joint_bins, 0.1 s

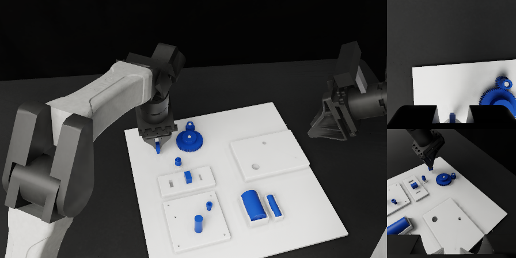R joints -26 103 83 -64 -55 -83, 360 -300 132, 41 71 -57, 87 -50 0, 24. L joints -30 133 116 -53 -13 -31, 440 16 38, 39 3 -92, 6 -100 -1, 7. Camera -126 4 706, 67 -8 -74, -13 -99 0

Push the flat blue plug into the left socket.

128 128 128 128 128 128 81 126 125 133 118 127 125 0
